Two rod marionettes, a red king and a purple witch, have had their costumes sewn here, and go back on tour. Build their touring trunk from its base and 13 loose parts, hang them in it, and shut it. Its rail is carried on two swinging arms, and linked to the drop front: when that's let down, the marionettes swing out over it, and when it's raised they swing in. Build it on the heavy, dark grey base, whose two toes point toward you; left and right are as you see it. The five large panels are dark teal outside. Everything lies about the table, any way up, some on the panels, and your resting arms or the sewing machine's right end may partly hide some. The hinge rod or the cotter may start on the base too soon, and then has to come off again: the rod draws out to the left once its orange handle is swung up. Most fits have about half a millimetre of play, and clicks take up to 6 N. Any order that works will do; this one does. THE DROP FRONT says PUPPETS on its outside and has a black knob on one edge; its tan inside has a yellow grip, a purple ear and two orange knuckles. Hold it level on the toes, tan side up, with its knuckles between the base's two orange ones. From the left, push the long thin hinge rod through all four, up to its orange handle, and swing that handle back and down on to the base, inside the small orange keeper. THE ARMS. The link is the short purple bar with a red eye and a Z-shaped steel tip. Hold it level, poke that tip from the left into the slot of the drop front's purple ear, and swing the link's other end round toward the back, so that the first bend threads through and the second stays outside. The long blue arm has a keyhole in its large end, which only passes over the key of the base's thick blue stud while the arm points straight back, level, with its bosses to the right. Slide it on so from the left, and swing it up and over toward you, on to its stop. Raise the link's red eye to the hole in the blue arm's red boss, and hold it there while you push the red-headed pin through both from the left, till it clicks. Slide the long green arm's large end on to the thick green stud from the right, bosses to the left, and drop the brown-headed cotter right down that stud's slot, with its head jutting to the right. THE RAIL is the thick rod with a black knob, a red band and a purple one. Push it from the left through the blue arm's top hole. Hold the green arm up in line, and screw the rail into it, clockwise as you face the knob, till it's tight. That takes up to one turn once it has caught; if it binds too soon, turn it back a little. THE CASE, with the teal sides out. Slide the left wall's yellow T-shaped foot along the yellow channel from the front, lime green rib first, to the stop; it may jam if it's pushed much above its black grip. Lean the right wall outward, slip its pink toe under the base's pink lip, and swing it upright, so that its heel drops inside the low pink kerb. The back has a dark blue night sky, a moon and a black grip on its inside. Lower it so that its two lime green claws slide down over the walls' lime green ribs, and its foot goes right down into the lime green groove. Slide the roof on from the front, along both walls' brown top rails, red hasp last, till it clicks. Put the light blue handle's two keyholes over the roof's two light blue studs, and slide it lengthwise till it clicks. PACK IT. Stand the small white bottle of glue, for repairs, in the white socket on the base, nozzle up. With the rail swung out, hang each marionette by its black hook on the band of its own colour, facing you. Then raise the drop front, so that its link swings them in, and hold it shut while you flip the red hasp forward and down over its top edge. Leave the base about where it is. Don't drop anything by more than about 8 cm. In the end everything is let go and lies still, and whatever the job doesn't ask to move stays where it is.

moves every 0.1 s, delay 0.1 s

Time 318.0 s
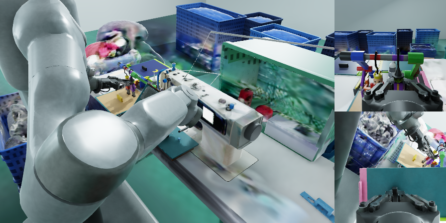C535 R477635428461565565546452575011e473556297 L457648523573529561564500423021e346581533

L500503499
hold
hold
hold
L500501499499500500514
L500501499499500500513
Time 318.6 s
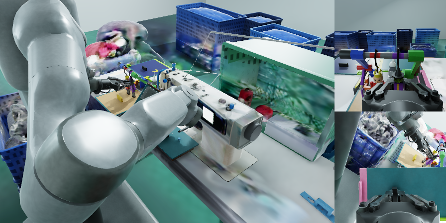C535 R477635428461565565546452575011e473556297 L457649523573529561564500423022e346582532

L500500500500500500511
hold
hold
hold
hold
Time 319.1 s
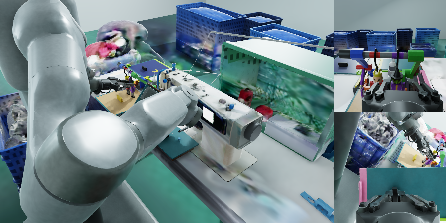C535 R477635428461565565546452575011e473556297 L457649523573529561564500423034e346582532

hold
hold
hold
hold
hold
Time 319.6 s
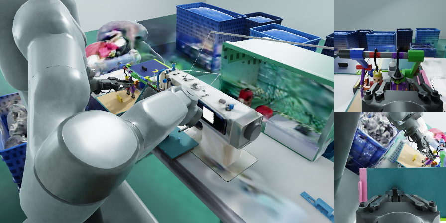C535 R477635428461565565546452575011e473556297 L457649523573529561564500423034e346582532

hold
hold
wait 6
R496495505502494498490 L493497494
R492491510505489495490 L486494488
R492490515506487493490 L480494483
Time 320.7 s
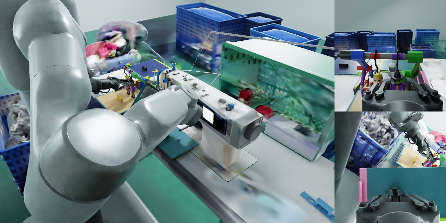C535 R475634429459565565541450576011e476554298 L456648521574528561564500423034e345581532

R491491517505487493490 L480495483
R490493520505486493490 L482495494504506503500e478485498
R490494522506486492490 L484494505509513504500e472469502
R491498523505487491490 L482491510512514504500
R491501524504488490490 L483489504512514503500
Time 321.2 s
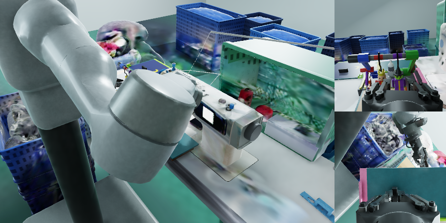C535 R472630439454562563521438576011e492546306 L448645517578527556556507418034e338575531

R491504524501489489490 L482489496512514503500
R490505524500490490490 L481488492513513503500
R489502525499492490490 L481488487514513503500
R490503524496494489490 L483487484514512503500
R489499524494495489490 L485488484513511503500
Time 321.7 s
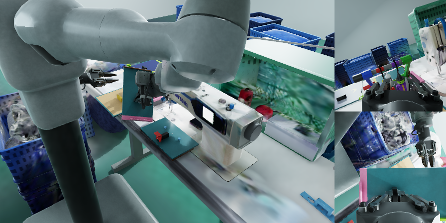C535 R470630453459569559498434575011e515527332 L440637515590518539532532411034e330559533

R490498523492495489490 L487488483513510502500
R490497523491495490490 L489489484514510502500
R490497523490496490490 L490490485514510502500
R490496522489496490490 L492490487514510502500
R490496522488496490490 L494491486515510502500
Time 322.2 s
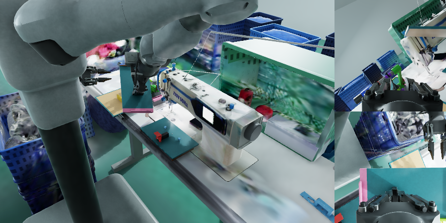C535 R467630463469582548486446583011e523516356 L436630507596512526516553417034e326552532

R493496522489497491490 L497492488516509502500
R493496522491496492490 L498494491516509502500
R494496521493497493490 L499495494516509502500
R495496521493497494490 L500495497517509502500
R495497519494497495490 L501496500517509502500
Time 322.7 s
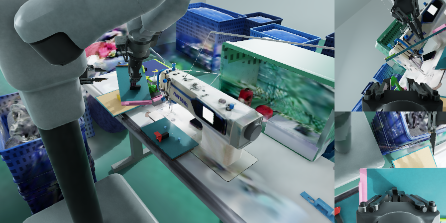C535 R464629472480594529477467591011e521505386 L435626500599510511499577436034e325546532

R496498520495498495490 L502496501518509502500
R495498517496498495490 L502496503518508501500
R495498517497498495490 L501496504518508500500
R495499515498498496490 L501498505518508500500
R496499514499499497490e496503518 L501498506518507500500
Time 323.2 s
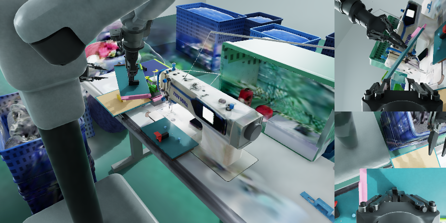C535 R462628480487597521472476593011e517502401 L435624499599511498489593464034e323541531

R496499512500499497490e498506513 L500498506518507500500
R496499511501499497490 L500498506518507499500
R497499507 L500499506511504499500
R498500506501499498490 L500500505511503499500
R499500507 L499499504513504499500
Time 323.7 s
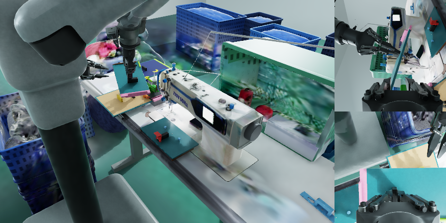C535 R461628484491597521470477593011e515503407 L436623500599512490488599491034e322538530

R498499507501499498490e503509504 L500499505511503499500
R498499508503499497490e504510502 L500499505513504498500
R496499507504500498490 L500499504516505497500
R496499503 L500500505511503498500
R497499503503499498490 L500500504512502497500
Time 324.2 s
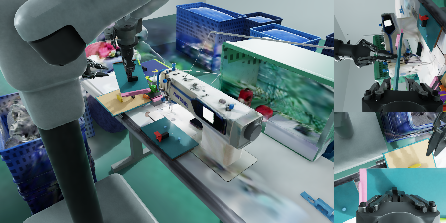C535 R460628487495597524469475592011e515505408 L435622501598511485491598515034e322537530

R498499505505499497490 L500499503516503496500
R497500502503499498490e502505500 L500500502510502497500
Re502505500 L501500502503501499500
L501500501
hold
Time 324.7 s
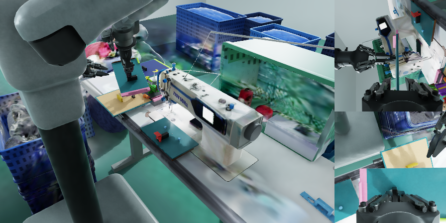C535 R460628488497596529467472590011e516506409 L435622501598510483496595530034e322538530

hold
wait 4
L503500500500500500484
L506501499500500500484
L509501498500500500488
L510501498
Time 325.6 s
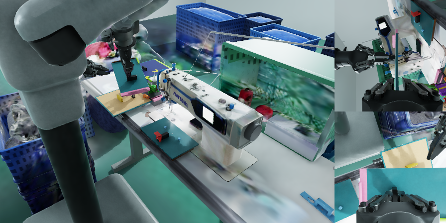C535 R459627488497596529467472590011e516506409 L436622502598510483496595530021e322539530

L511500497501500499500
L511500497
L513500497
L513499497
L511498497
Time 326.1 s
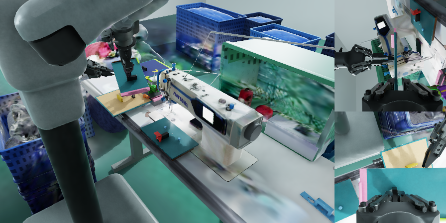C535 R459627488497596529467472590011e516506409 L442623501598510483496595531018e324543531

L509499498
L508500498
L507499498
L504499498
L504499498
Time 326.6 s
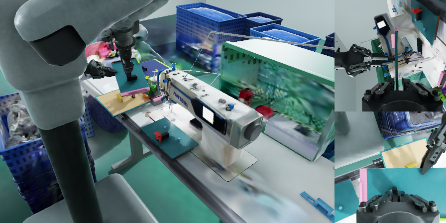C535 R459627488497596529467472590011e516506409 L446624500598510483496595531018e325545532

L505500498
L506499499
L504499499
L502499499
hold
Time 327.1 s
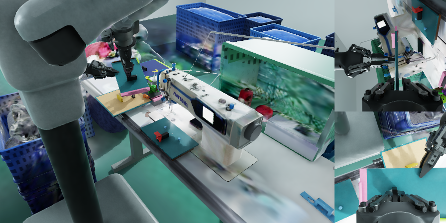C535 R459627488497596529467472590011e516506409 L448624500598510483496595531018e325546532

hold
L500499499500500499482
L500499500500500499482
L500500500500500500490
L499501500500500500495
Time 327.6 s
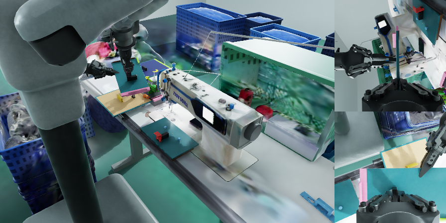C535 R459627488497596529467472590011e516506409 L448623499598509483497595531006e325547532

L499501500500500500495
L499501500500500500495
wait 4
R500500500500500500514
R500500500500500500514
R500500500500500500512
hold
hold
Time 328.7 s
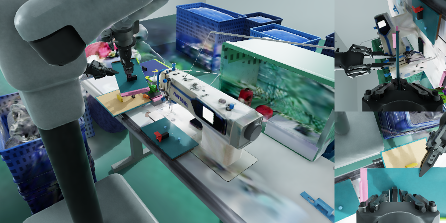C535 R459627488497596529467472590023e516506408 L448623500598509483497595531006e325547532

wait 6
R501485495
R501470490
R501475494
R501489499
hold
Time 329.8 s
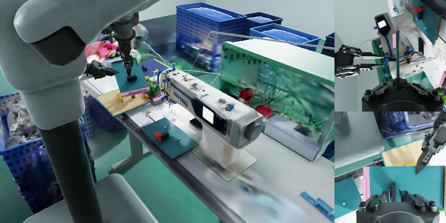C535 R460620486498596529467472590023e516502403 L448623500598509483497595531006e325547532

hold
hold
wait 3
R500491497 L499494511505497505495
R500481494 L497489522510495510495
R503493489502505505500 L504484526513494509495
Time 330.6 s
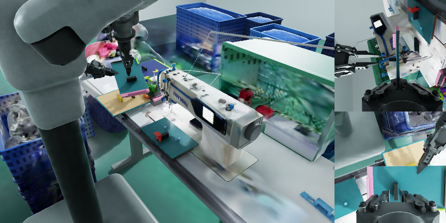C535 R460618484497596528467472590023e516502401 L447624502598516486490593535006e324544532

R506510483504510511500 L512487522514494508495
R512520475503513514500 L519493517515495507495
R518519474503513515500 L523495515516495506495
R520516476504512515500 L526498510516495504495
R521516476505512514500 L528499505516496503495
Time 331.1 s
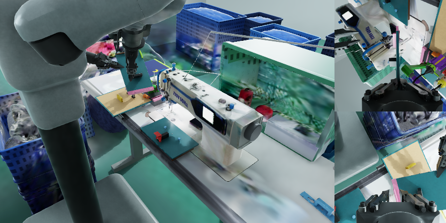C535 R464622476484592536487462592023e523510381 L453623512594533503471578556006e322539530

R519515477505512514500 L527502503516496502495
R518515478505512515500 L526501502517496501495
R517515480505513514500 L524503500517496501495
R516515481505514514500 L524503499517496500495
R512514482506514513500 L522505498516495501495
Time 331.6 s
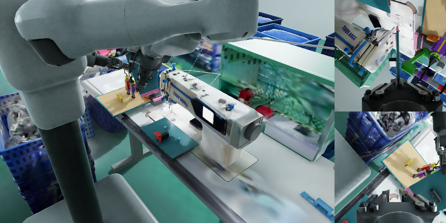C535 R470627467471583547511454588023e524523354 L464625513592535519463558573006e329553534

R512515483506515512500 L520506498516495501495
R509515484506515512500 L520506497516495502495
R507515485506515512500 L519507498516495504495
R506516486506515511500 L518507497515495505495
R506516486506515510500 L517506498514494505495e525537491
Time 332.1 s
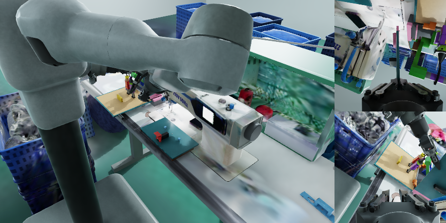C535 R474633461468568565544450574023e516535332 L475628512588530538453530583006e345576534

R506516487506516509500 L516505498513495506495e525533490
R506516488506516508500 L514504500511495507495
R505516488506516507500 L513503501510495508495
R504515489506515506500 L514500502509495507495
R501512491503509505500 L510498502506497504495
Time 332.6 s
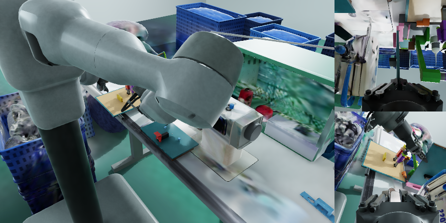C535 R477637458479554581568448552023e510541323 L482631510579532552444506583006e357590530

R500511492502508504500 L508498503505498505495
R504508495503511502500 L506500504505497508495e509513492
R500510493502510502500 L508498502504497507495e508515489
R497509494502508502500 L506500501503497508495
R498507495503509502500 L505501502504497510495
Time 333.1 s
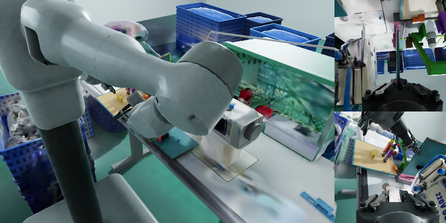C535 R480640455492548587578449535023e510544324 L485632510573537558441491580006e364596527

R497507496502508502500 L506498502503498508495
R496508496501510502500 L505497503503498510495e509514487
R498506497502514501500 L504498503503497514495e511519483
R493505498501508501500 L503499502501498508495
R490504499 L503497502
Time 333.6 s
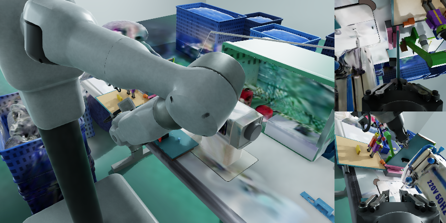C535 R482642454509544590584448516023e514549329 L487633510562548562442476577006e370602522

R497501500 L500499503
L500499503
L500500503
L500500503
L500500503
hold
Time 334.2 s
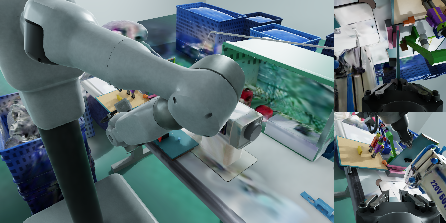C535 R480643454509544589585449516023e515550330 L487633510562548562442475577006e371603522

hold
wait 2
L500502500
L500505499
L500507499501500501495e494511488
L500508497e491514484
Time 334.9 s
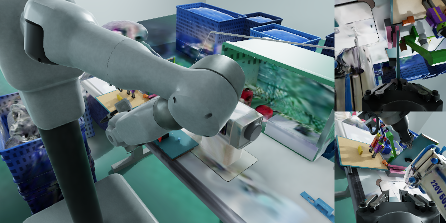C535 R480643454509544589585449516023e515550331 L487633511562547563441475577006e370603521

L499507497
L500504498
L501501498e494509488
L501501498e492511485
L500502497
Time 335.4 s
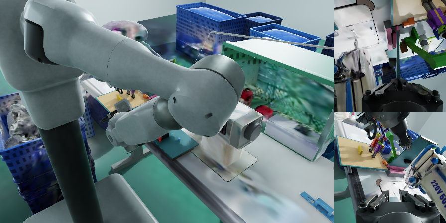C535 R480643454509544589585449516023e515550331 L487635511561548563441474577006e367607516

L501501497
L502500497
L502500497499500499495e493510485
L502500497497500498495e490511483
L501502497497500498495
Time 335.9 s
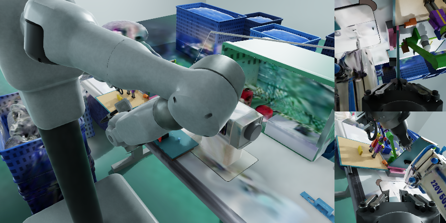C535 R480643454509544589585449516023e515550331 L488635510562548563441475577006e366610513

hold
hold
hold
hold
hold
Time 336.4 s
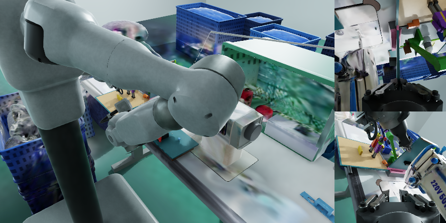C535 R480643454509544589585449516023e515550331 L488635509562548562441477577006e364611511

hold
hold
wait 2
L498499502497500499504
L496499505495500497500
L494499507494500495500
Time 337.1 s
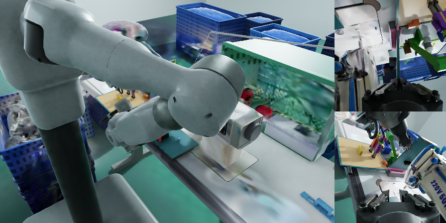C535 R480643454509544589585449516023e515550331 L488635510563549561441480578006e363611511

L493499508493500495500e478494500
L493500508493500495500e479495499
L494500507494499496500
L495501505496500497500
L497501503
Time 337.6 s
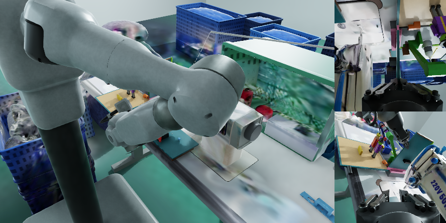C535 R480643454509544589585449516023e515550331 L485635513567549556439493579006e354608512

L497501503498500499500
L496501504497500498500
L496501504496500497500
L496502504496500498500
L497501503
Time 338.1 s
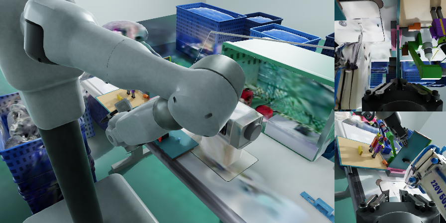C535 R480643454509544589585449516023e515550331 L484635515569549553439499579006e351605513

L498501501
L499502500
L499502500
L499502500
L499501500
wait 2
L499501500500500500514
L499501500500500500512
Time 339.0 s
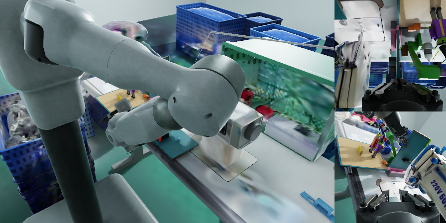C535 R480643454509544589585449516023e515550331 L484635515569550552439501580007e350604514

L500500500500500500509
hold
hold
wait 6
L493495495
L486490490
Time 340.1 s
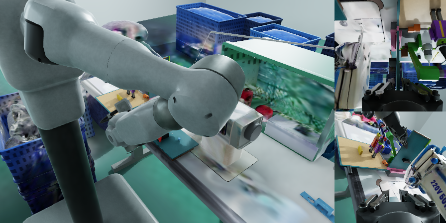C535 R480643454509544589585449516023e515550331 L483635515569550552439501579017e349604514

L482488486
L482488485
L485490505499500501500
L488492524497500502500
L492492532498500501500
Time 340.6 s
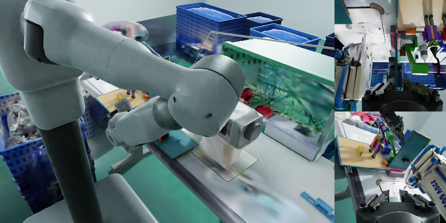C535 R480643454509544589585449516023e515550331 L476631513569552551439502580017e344600515

L497492533497500501500
L499496536496500502500
L501494534
L505500532498500502500e501482515
L511506532496501503500e507486515
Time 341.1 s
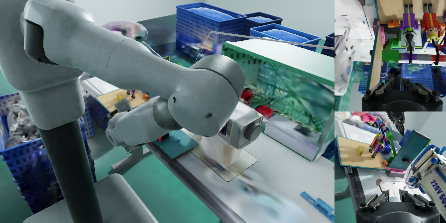C535 R480643454509544589585449516023e515550331 L474629528567557547440505580017e339589523

L509502530499500502500
L514506524499500503500
L521512522498501505500
L518507519499500503500
L517508518499499504500
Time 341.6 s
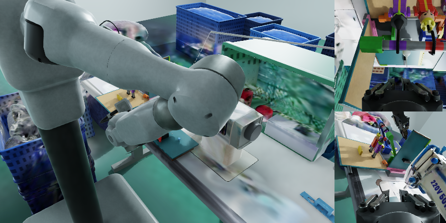C535 R480643454509544589585449516023e515550331 L481634539564563543441504581017e345588527

L522512517498500507500
L522512526498499508500e533502511
L516512531498498508500e529493514
L513513530499497506500
L514516525498497505500
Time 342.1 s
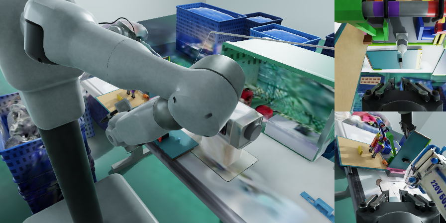C535 R480643454509544589585449516023e515550331 L489639549557571541441501580017e357590531

L514519520497498505500e523495508
L515518520497498504500e522490511
L514516518498498503500
L514517515498499502500
L513517512498499502500
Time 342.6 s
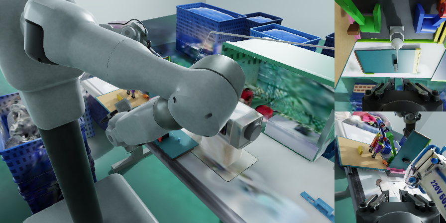C535 R480643454509544589585449516023e515550331 L497648559550577539438500578017e369588534

L512516512499498502500e520493506
L513514510499499502500e520490507
L512513511499499502500
L511513509
L510513507499499502500
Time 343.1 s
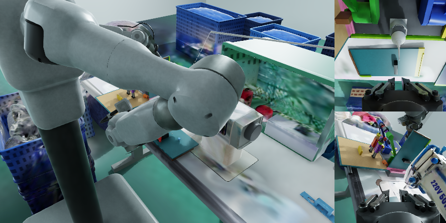C535 R480643454509544589585449516023e515550331 L503655564547580538436500577017e378587535

L509511507e517492504
L510508506500499501500e516490505
L505505505
L505505503
L505505502499499501500
